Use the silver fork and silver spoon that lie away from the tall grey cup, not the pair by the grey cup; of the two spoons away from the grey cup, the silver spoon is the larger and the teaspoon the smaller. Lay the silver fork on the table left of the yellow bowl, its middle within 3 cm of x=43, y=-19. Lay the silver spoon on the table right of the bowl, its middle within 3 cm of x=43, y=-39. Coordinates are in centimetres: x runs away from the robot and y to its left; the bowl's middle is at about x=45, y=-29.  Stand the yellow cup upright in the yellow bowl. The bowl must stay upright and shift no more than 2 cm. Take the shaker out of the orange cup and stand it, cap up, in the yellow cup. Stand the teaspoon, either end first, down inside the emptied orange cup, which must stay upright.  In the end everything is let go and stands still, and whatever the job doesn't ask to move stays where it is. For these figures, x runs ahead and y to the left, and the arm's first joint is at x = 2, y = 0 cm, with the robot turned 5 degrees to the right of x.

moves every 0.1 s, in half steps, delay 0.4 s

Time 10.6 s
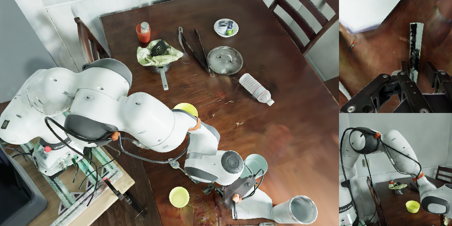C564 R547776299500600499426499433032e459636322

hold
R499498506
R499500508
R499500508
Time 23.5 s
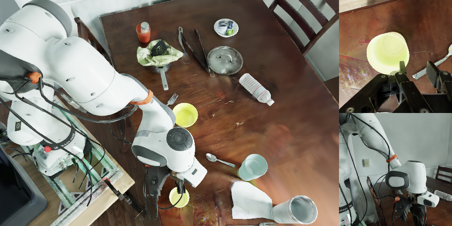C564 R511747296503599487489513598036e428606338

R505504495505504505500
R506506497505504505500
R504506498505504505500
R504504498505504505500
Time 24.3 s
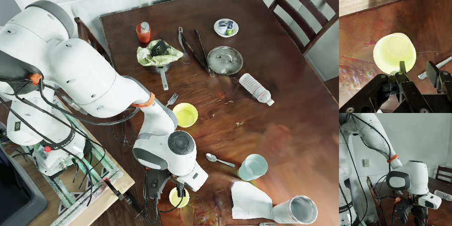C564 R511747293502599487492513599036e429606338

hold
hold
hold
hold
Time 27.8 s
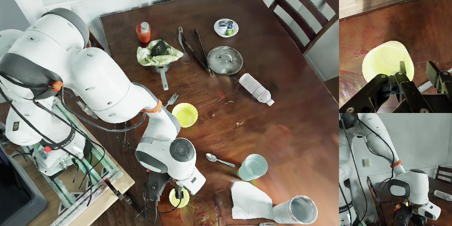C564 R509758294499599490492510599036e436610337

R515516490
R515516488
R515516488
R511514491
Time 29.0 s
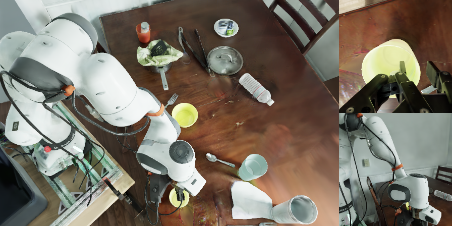C564 R511762293501599488492512599036e440613337

R496498502
R496498502
R496498502
R496498502
R496498502
R496498502
R496498502
R496498502
R496498502
R496498502
R496498502502502502464
R496498502502502502464
R498498502502500502467
R500498502500500500477
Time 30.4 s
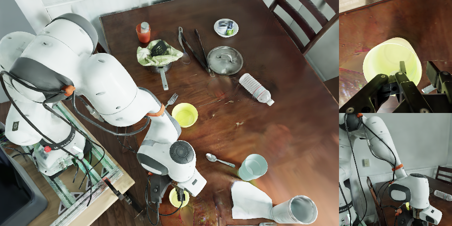C564 R511762293502599488492513599036e440613337

R502496500500500500487
R502496500
hold
hold
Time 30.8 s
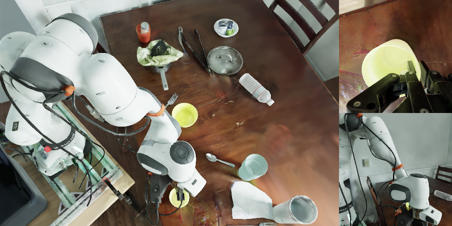C564 R511762293501599488492512599009e440613337

hold
hold
hold
hold
R500474500
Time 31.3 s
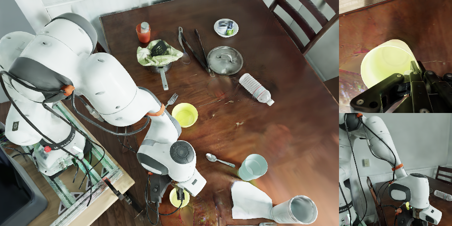C564 R511762293501599488492512599004e440613337

R500446502
R502418534500494500496
R502398564498488500496
R499416591498484500496
R493442604498482498496
R487468604496482499496
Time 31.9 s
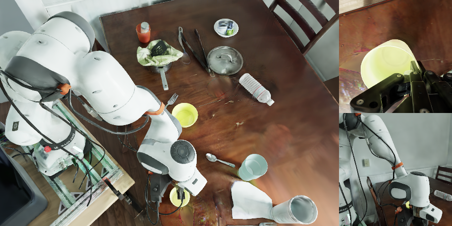C564 R511759294501599489492511599004e438611337

R483488573496488500496
R485496572496488500496
R489496576496486500496
R493496588496484500496
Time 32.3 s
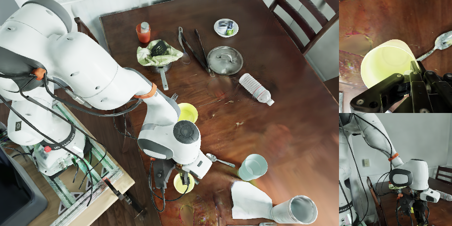C564 R514746306502599490483510598004e428606340

R493496573496488500496
R493496575496488500496
R493496577496486500496
R495494587496484499496
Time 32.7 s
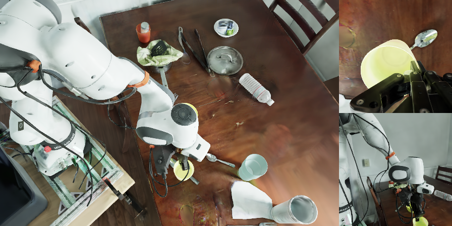C564 R513745317503599490476510596004e424604342

R493496571498488498496
R493496575498486498496
R493496577496486499496
R495496587496484500496
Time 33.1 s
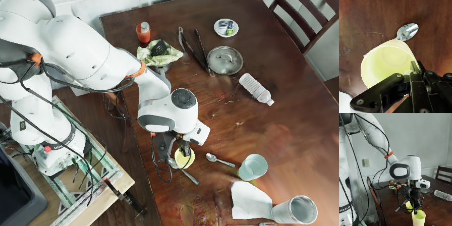C564 R514744329503599490468510594004e422603344

R493498571496488500496
R495496573496488500496
R499496575496486499496
R503494586496484499496
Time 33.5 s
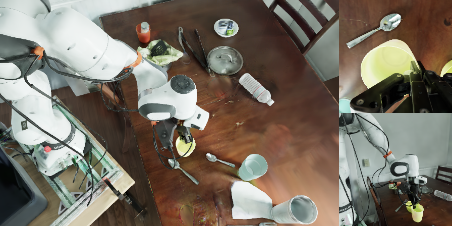C564 R514743341504599491461510592004e421603346

R503496570496488499496
R505496574496488499496
R505496576496486499496
R506496584496484499496
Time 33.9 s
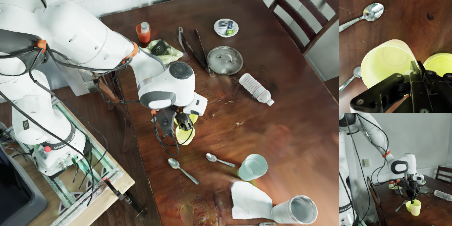C564 R513742353505600491454510588004e420603348

R506500564496488499496
R507504560494490499496
R509508553494490501496
R508510551494490501496
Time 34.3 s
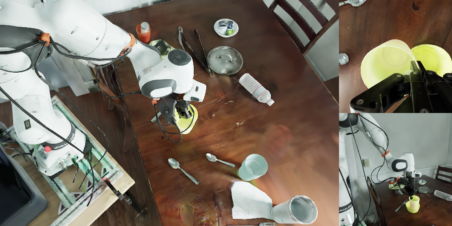C564 R513741365506600492447510584004e420603350

R511512539496494500496
R510516535496496499496
R512520531496496499496
R510522531496496500496
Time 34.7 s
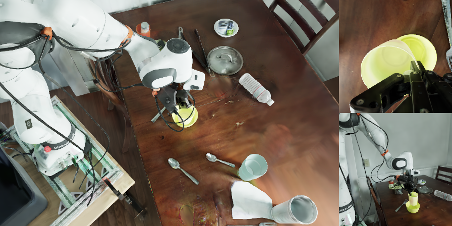C564 R513740374507599493442510581004e419603352

R512522529
R511522527
R511524525496498499496
R509526523
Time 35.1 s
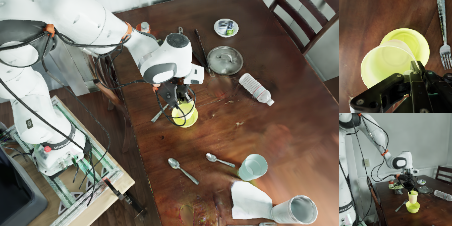C564 R513739378507599493439510579004e420603353

R508528519496498499496
R510532515
R511528511
R513524510
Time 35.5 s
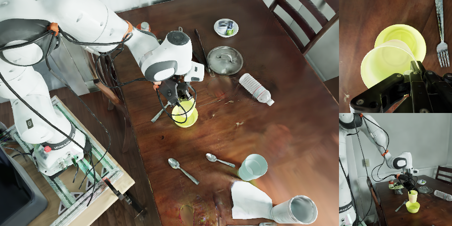C564 R513740381507600493438510578004e421604354

R515520510
R515518510
R515518510
R513520510
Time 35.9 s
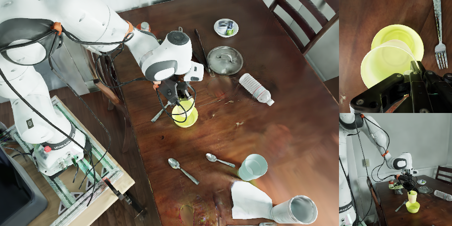C564 R513742382506600492437510577004e422604355

R513518508
R511514507
R508508503
R506502497
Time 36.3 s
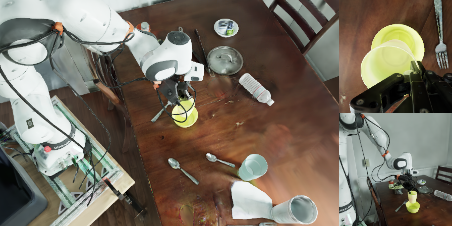C564 R513742382506599492437510577004e422604355

R501496496
R500494496
R498496496
R498496498
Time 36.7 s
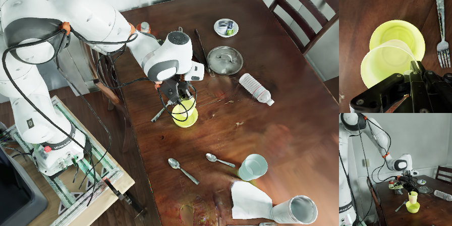C564 R514745384507599491437511577004e425606357

R496496499
R496496499
R496496499
R496496499
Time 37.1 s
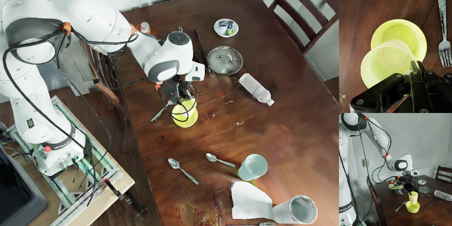C564 R515745384508599491437512577004e425606357

R496496499
R496496499
R496496499
R496498499
R494500499
R494500499
R496500499
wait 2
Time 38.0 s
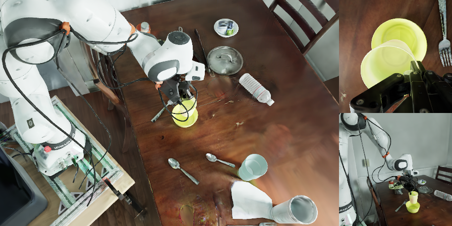C564 R515744384508599491437512577004e424606357

hold
hold
R498528502
R498548502
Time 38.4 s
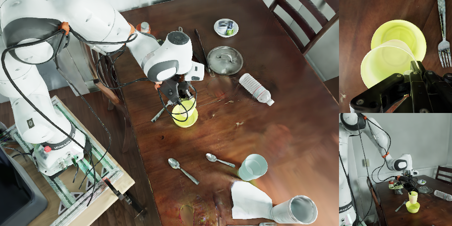C564 R514744383508599491437512577004e424606357

R500556504
R505564505
R509564505
R511556505
R513550504
R513544504
R513538504
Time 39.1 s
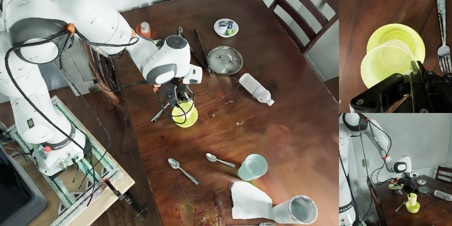C564 R513749383507599491437511577004e427607358

R515536504
R515536504
R515532504
R515530506
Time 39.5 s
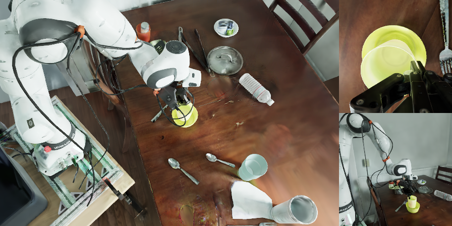C564 R512755383507599491436511576004e430609359

R515528506
R515524506
R517522506
R517518504500502498526
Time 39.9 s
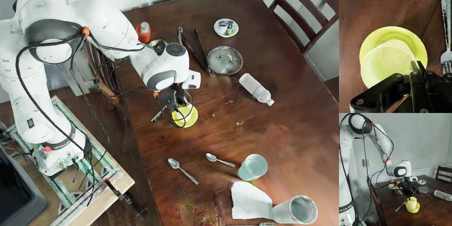C564 R512758383507599491436511576004e432610360

R517518504500502498526
R517516504500502498524
R517516506500502500515
R515516504500502500505
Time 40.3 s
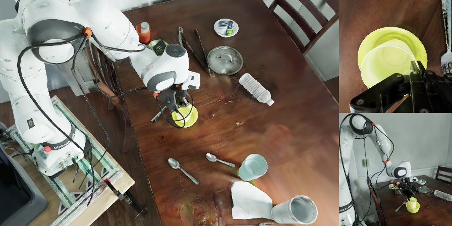C564 R512759383507599491436511576005e433610361

R513512504
R508508503
R504502501
hold
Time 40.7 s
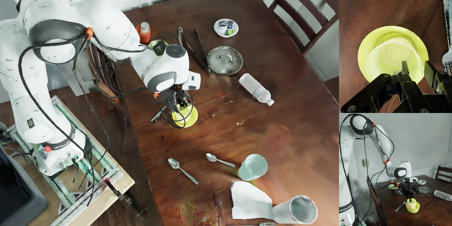C564 R513760383507599491436511576030e433611361

R498496500
R496496500
R496496499
R496496499
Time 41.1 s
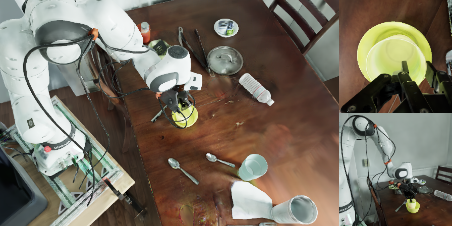C564 R515761384507599491437512577030e435612362

R496496499
R496496499
R496496499
R496496499
R496496499
R496496499
R496496499
R496496499
R496498499
R494498499
R496500499
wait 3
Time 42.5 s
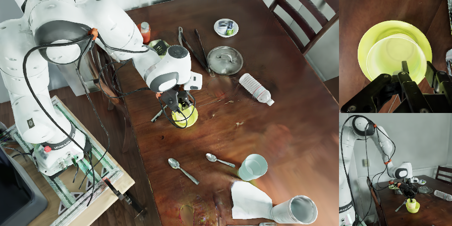C564 R515761384508599491437512577030e435612362

hold
R500464502
R500428502
R491392521
R481366539
R467386562
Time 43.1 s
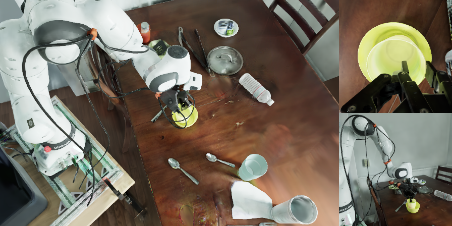C564 R514761384508599491437512577030e434611361

R460414580502502504500
R455444588502504504500
R462474571503504506500
R467486575503504506540
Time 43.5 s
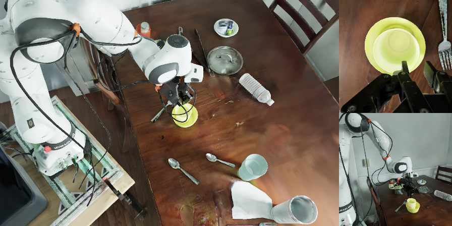C564 R514747386508599491437512576030e427607358

R469490578503506506540
R467488591503506506537
R474488580503504506528
R474488584503504506518
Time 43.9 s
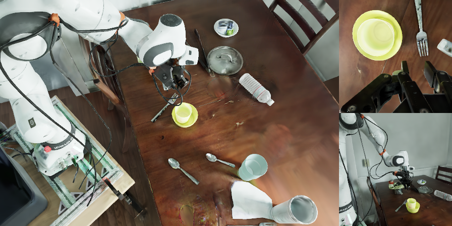C564 R509737397508599492437512576031e419603357

R472490586503504506509
R470492596503506506500
R474496582501506506500
R474500586501504506500
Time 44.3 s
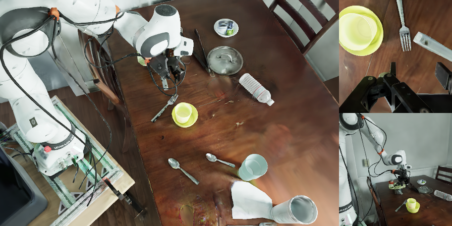C564 R504736407508599493437510577065e417603359

R475504592501504506500
R472508602503504508500
R479510587501504508500
R477514590501506508500
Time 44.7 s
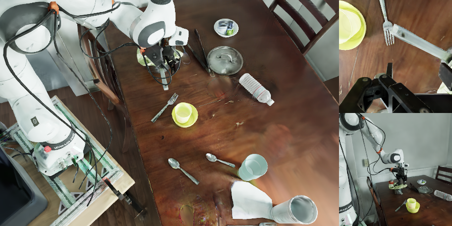C564 R499733418507600494438509578070e416603361

R477516594501506508500
R473516604503506508500
R477516590501504508500
R475518594501504508500
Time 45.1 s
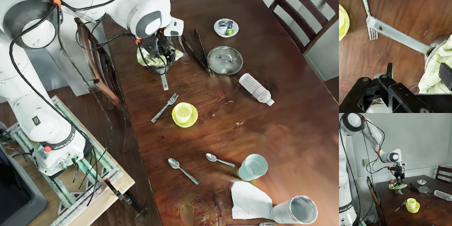C564 R495732429507600495438508578070e416604363

R474520596501504508500
R471520606501506508500
R475520590501504508500
R475522592501504508500
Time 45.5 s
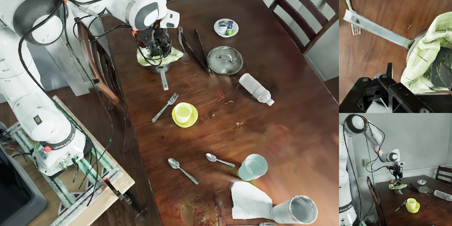C564 R491732440506600496439507579070e418606367

R474524596501504506500
R471526604501506508500
R475526590499504506500
R473528592499504506500
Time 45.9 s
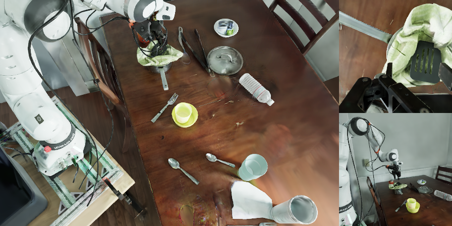C564 R486733451505600497440506579070e420608371

R473530594499504506500
R470532602499504506500
R477530588499504506500
R477532592499504504500
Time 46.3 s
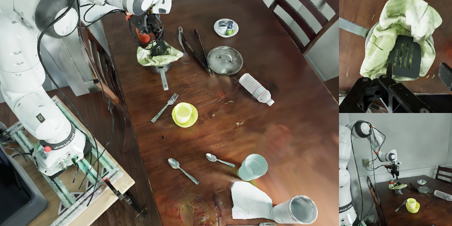C564 R482734462504600498440504580070e421611376

R475534594499504504500
R472534602497504504500
R478532581
R482532579
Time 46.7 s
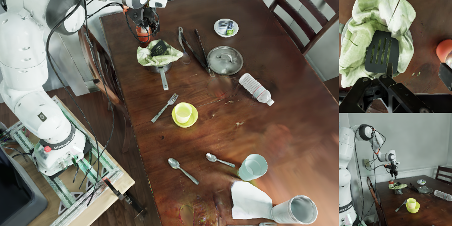C564 R477735473503600500441502581070e423614381

R485532572496502502500
R486530568
R491528554
R492528547
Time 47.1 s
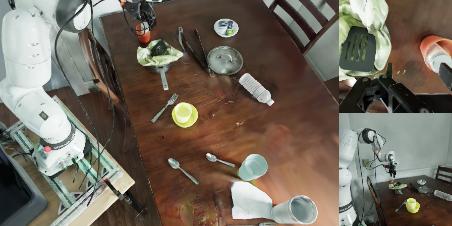C564 R473737484501600501442500582070e424619387

R493528543
R493528541
R495526537
R494526535496500500500
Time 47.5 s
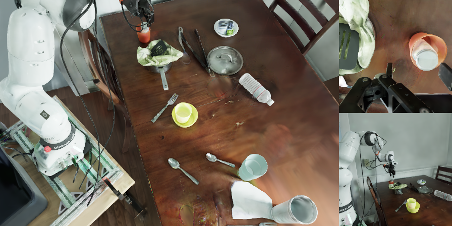C564 R471738491500600501443499582070e425622391

R494526533
R494526531
R492526531
R492526531
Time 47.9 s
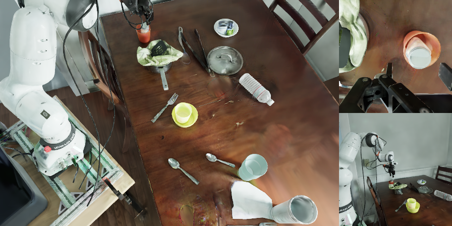C564 R470738495500600501443499582070e426624393

R493526527
R495524521
R496524517
R498524514
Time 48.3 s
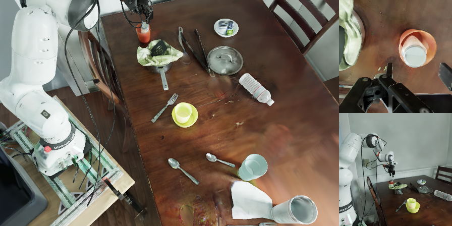C564 R469739497500600502443499582070e426626394

R498524514
R498524514
R498520514
R499514512
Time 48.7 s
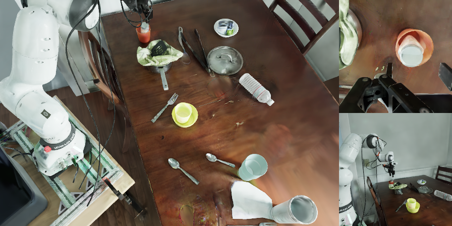C564 R469739499500600502443498582070e426627395

R503506506
R506500501
R506496497
R503494496
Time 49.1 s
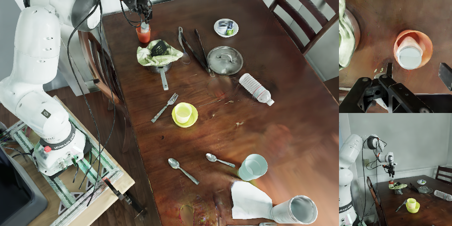C564 R468741500500600500443500582070e427629397

R500496496
R498498496
R498498496
R498498496
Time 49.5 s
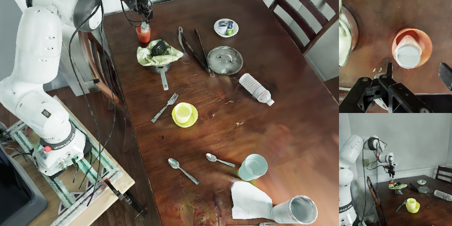C564 R468742501500600500443500582070e427630398

R498498496
R499498494
R499498494
R499498494
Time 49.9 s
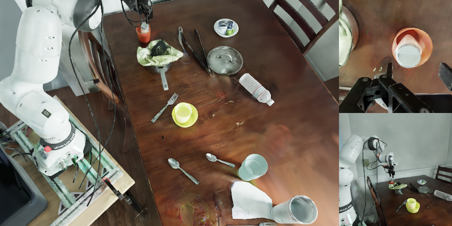C564 R469742501500600499443501582070e427630398

R498498496
R498498496
R498498496
R498498496
R498498496
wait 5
R502520498
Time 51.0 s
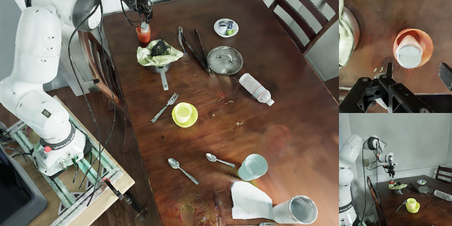C564 R468742500500600499443501582070e426630398

R503534496
R503542494
R504544501
R505544507
R506542513
R506534515
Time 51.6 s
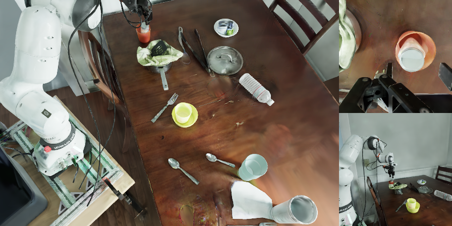C564 R468743498500600498443502582070e426630398

R506532517
R506532519
R506530519
R506530519
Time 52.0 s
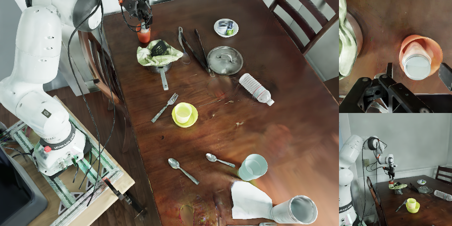C564 R468748497500600497443502582070e427630398

R508530519
R508526519
R508522519
R506518519
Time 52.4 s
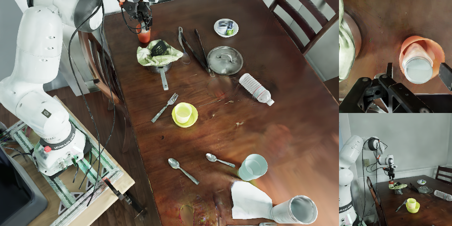C564 R468750497499600497443502582070e427631399

R506516519
R506514517
R506512513
R505506511
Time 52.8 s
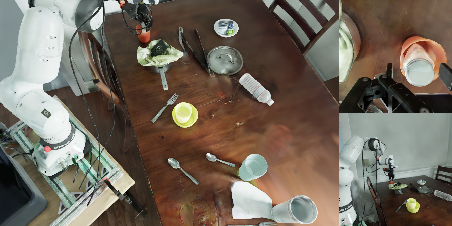C564 R468752497499600498443501582070e428632399

R505500507
R503498506
R502496502
hold
